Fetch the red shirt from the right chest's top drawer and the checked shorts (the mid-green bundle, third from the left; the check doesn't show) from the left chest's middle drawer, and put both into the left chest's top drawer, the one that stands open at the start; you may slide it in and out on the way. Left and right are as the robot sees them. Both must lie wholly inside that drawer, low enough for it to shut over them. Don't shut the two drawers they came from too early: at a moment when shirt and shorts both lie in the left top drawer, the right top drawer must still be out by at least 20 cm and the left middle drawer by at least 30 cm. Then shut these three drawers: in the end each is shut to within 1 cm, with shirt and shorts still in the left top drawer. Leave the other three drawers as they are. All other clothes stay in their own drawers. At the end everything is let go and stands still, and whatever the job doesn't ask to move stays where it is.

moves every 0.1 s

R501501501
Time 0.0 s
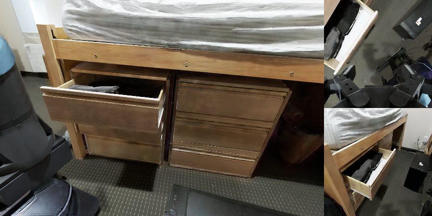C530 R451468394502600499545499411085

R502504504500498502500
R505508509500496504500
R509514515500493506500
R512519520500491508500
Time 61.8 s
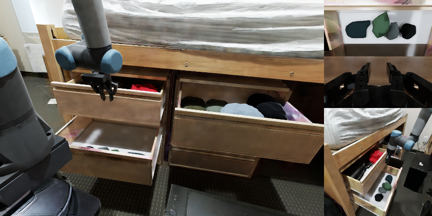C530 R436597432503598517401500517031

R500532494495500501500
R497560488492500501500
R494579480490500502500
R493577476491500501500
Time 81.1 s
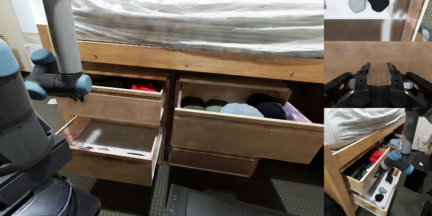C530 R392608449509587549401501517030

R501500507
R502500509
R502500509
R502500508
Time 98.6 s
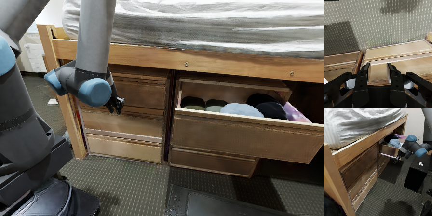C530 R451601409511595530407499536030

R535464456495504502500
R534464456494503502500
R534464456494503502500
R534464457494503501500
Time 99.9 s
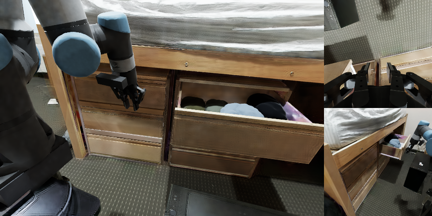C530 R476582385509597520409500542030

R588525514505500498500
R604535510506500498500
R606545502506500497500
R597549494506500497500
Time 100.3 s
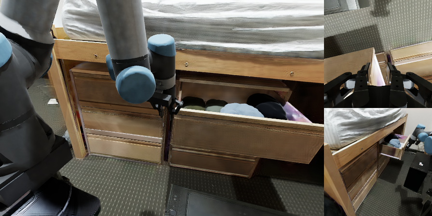C530 R511594386512595527409500542030

R577546489505500497500
R549532490504500498500
R522515495
R506504499
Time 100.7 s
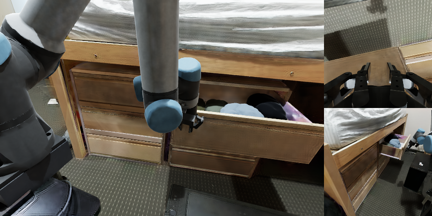C530 R528605383515594531409500542030

hold
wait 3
R502500506
R502500511
R502500513
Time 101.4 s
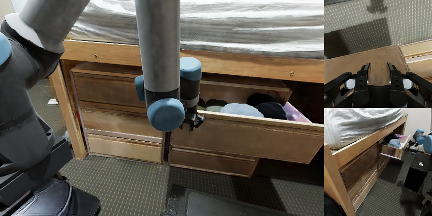C530 R528605385515594531409500542030

R500501511
R500501509
R500501509
R500501509
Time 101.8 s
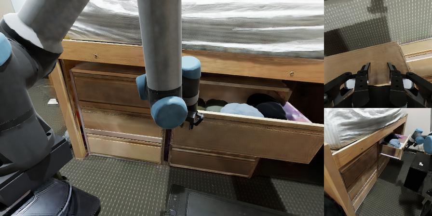C530 R529605388515594531409500542030

R500501509
R500501512
R501500515
R501500515
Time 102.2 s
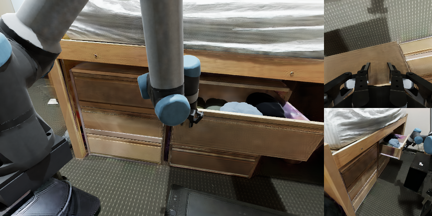C530 R530605393515594531409500542030

R501501515
R501502515501500500500
R502502518502500500500
R502501518503500499500
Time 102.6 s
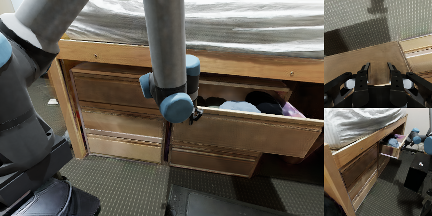C530 R531605398515593533409500542030

R502501518
R501501518502500499500
R502501518502500499500
R501501513
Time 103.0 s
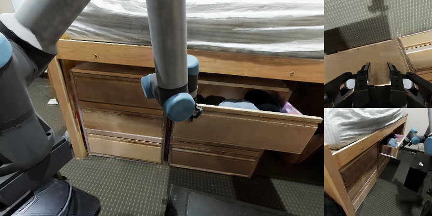C530 R532605404517592535409500542030

R501501512502500500500
R501501514502500500500
R502501518
R502501519502500499500
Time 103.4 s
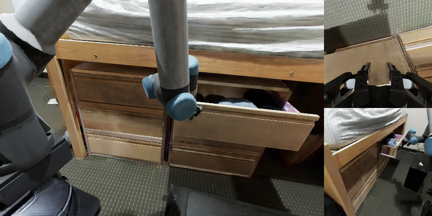C530 R533605408517591537410500543030

R502501518502500499500
R501501518503500499500
R501501518503499499500
R501501513
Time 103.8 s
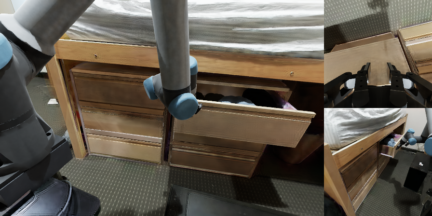C530 R534605414519590540409500542030

R501501513
R501501514502500500500
R501501518
R501501517503500499500
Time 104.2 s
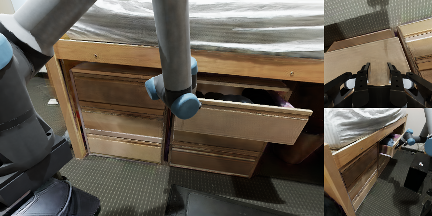C530 R535606419519589542409500542030

R502501518
R502502518502500499500
R502502518502500499500
R500501512
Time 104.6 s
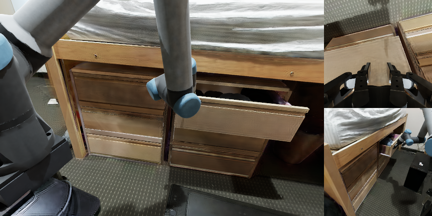C530 R537606425521587544409500542030

R500501512502500499500
R501501514
R502501518502500499500
R502501518502500499500
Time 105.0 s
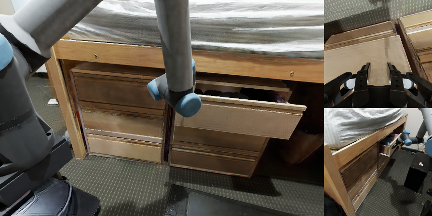C530 R538606429522586546409501542030

R501501518503500499500
R501501518
R501501518503500500500
R501501513
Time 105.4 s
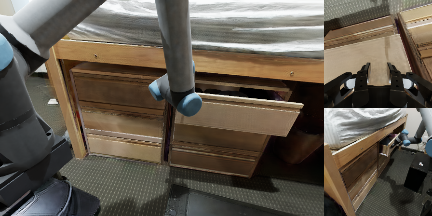C530 R539606435523585548410500543030

R501501512
R501501514501500499500
R501502518502500499500
R501502518503500499500
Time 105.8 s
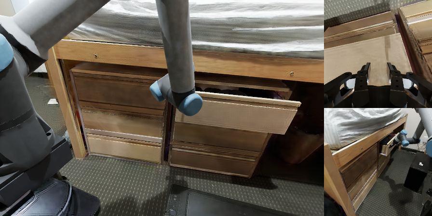C530 R540606440524583550410500543030

R501502517
R501501517502499499500
R501501518502499499500
R500501513
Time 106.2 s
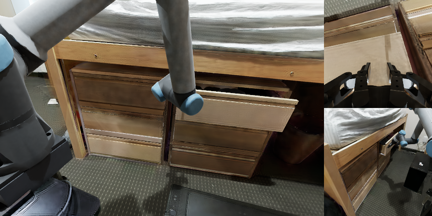C530 R541606446525582552409500542030

R500502513502500500500
R501502514
R502502518502500499500
R501501518502500499500
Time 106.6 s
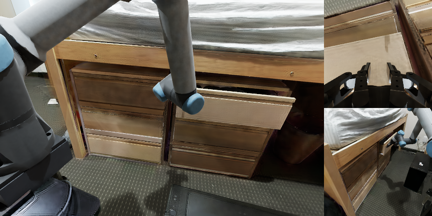C530 R542607451525580554409500542030

R501501517503500499500
R501501517
R501502517502500499500
R500502513
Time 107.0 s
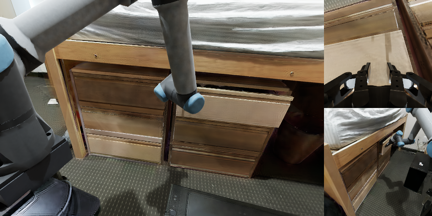C530 R544607456526578556409500542030

R500502513502500499500
R501501514
R501502517503500499500
R501502517
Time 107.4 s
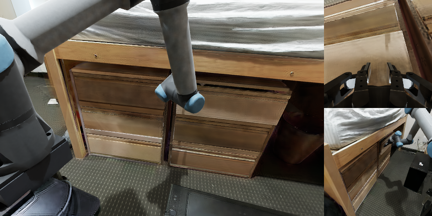C530 R545607461528577558409500542030

R501502517503500499500
R501501518
R501502518502500500500
R500502513
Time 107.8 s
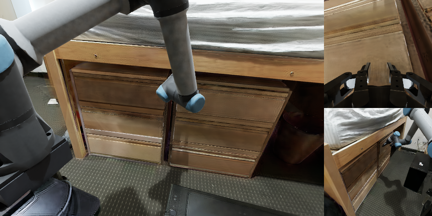C530 R546607467528575560409500542030

R494489491
R488475471
R486463459498500501519
R488460461496500501519
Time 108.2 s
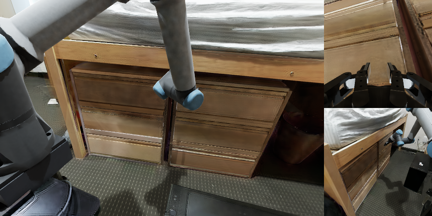C530 R542599458527576559409500542037

R488459461495500502535
R488459460494500502524
R488460460494500502536
R488460460494500502526
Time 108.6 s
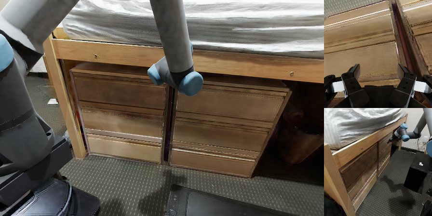C530 R537585444525581553409500542074

R492473474497500501516
R497487488499500501505
hold
hold
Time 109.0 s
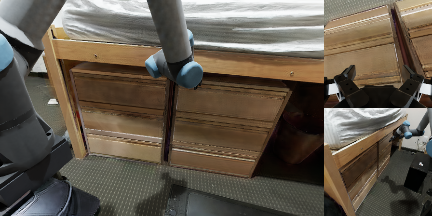C530 R535580439524582552409500542084

hold
hold
hold
hold
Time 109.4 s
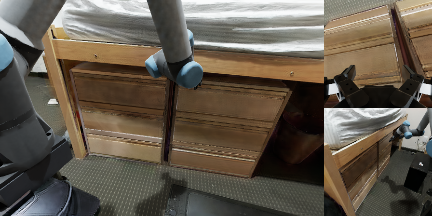C530 R535580439524582552409500542084

hold
hold
hold
hold
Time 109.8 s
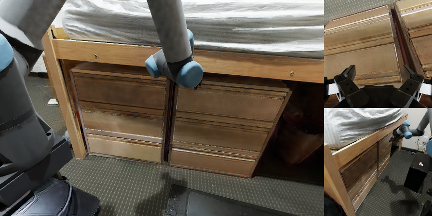C530 R535580439524582552409500542084

hold
hold
hold
hold
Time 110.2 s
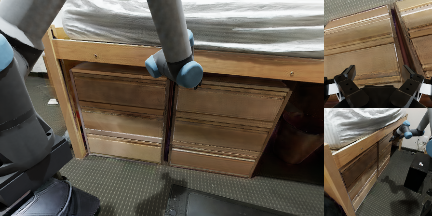C530 R535580439524582552409500542084

done
